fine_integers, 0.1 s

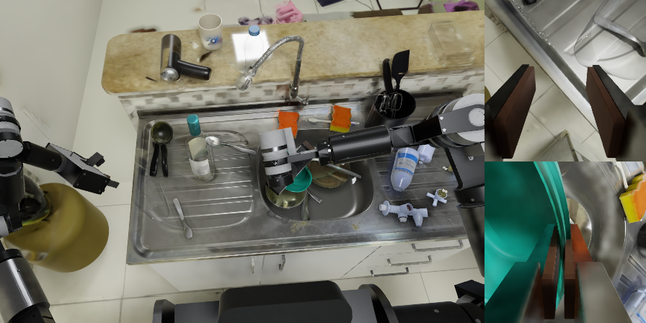R 480 -138 237, 56 -32 -76, 44 -66 60, 3. L 423 385 308, 18 -30 -94, -65 -75 12, 30. Camera 5 46 1108, 49 -2 -87, -7 -100 -2
47981,-13824,23693,23926,8587,6113,277,42281,38529,30809,27145,-9711,3997,2957

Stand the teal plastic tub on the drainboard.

46016,-9677,23530,26218,6267,4459,0,42272,38547,30831,27141,-9738,3982,2934
